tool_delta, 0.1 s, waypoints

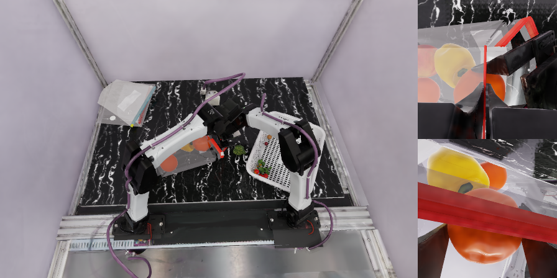R -13 831 485, -72 68 -15, 44 27 -86, 77. L -13 755 503, -21 71 67, 98 12 18, 1. Camera 954, 0 86 51, 100 0 0

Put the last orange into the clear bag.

R498498497501501499459 L501499499499500499499
